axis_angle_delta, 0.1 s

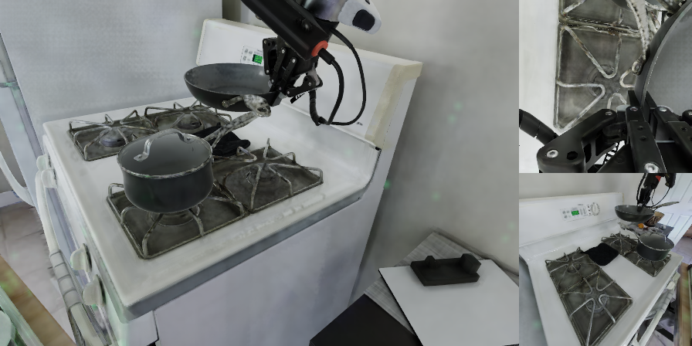R 529 -151 253, 5 41 -91, 11 90 42, 8. Camera 65 -472 437, 68 51 -52, 62 -78 5

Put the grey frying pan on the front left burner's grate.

position: -0.5 3.9 0.5; rotation: -0.58 -0.06 0.81 2.0; gripper: 0.0
